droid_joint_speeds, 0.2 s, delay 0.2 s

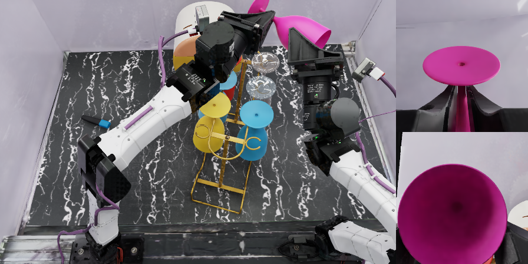R joints 26 61 47 44 25 55, 347 -184 448, 89 -4 46, 41 -39 -82, 78. L joints -49 110 115 -1 -20 -89, 412 -122 456, 88 -47 5, -5 3 100, 13. Camera -173 23 951, 51 2 -86, -1 -100 -3

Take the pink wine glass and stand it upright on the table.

[0.01, 0.00, 0.00, 0.01, 0.07, -0.02, 0.59, -0.01, 0.01, 0.01, -0.01, -0.01, -0.01, 0.50]
